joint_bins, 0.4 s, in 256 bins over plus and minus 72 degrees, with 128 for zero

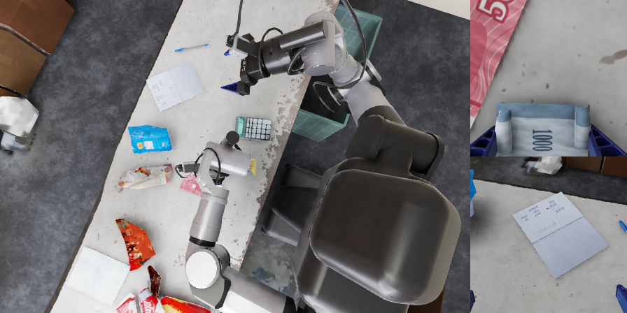R joints -17 -46 -28 -133 -61 90 -82, 436 -310 233, 78 24 -58, 29 -96 0, 103. L joints -87 19 -74 -82 67 89 -21, 382 -30 22, 23 12 -97, 46 -89 -1, 64. Camera 285 -13 921, 4 -10 -99, -93 -37 0

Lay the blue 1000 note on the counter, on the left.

128 128 128 128 128 128 128 255 124 130 133 127 132 134 124 99
